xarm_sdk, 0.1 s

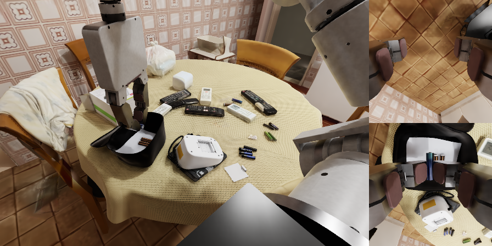R 459 -175 109, 0 0 -100, 54 -84 0, 17. L 439 433 -68, -8 -3 -100, -67 -74 7, 102. Base. Head -38 39. Camera 44 -36 451, 62 -48 -63, -61 -79 0
right.set_servo_cartesian([459.2, -175.4, 109.1, 179.8, 0.1, 32.7])
right.set_gripper_position(141)
left.set_servo_cartesian([439.5, 433.2, -67.6, 175.8, 2.2, -42.2])
left.set_gripper_position(850)
base.move(0.0, 0.0, 0.0)
head.move(-37.7, 38.7)

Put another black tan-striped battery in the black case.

right.set_servo_cartesian([458.8, -174.4, 107.5, 179.9, 0.1, 32.8])
right.set_gripper_position(136)
left.set_servo_cartesian([439.5, 433.3, -67.6, 175.9, 2.2, -42.1])
head.move(-37.5, 38.7)
